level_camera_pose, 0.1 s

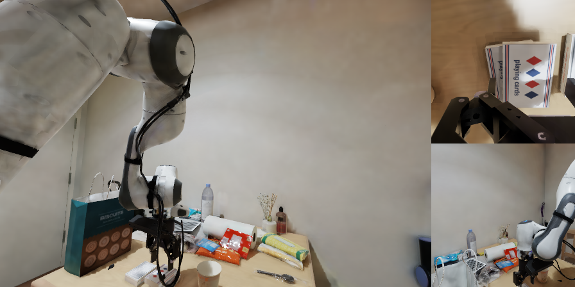R -178 384 646, 0 100 0, -87 0 49, 79. Camera 450, 0 -8 100, 100 -3 0
R456596412500600500413500549079

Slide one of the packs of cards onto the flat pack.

R456599412499600500413500549080
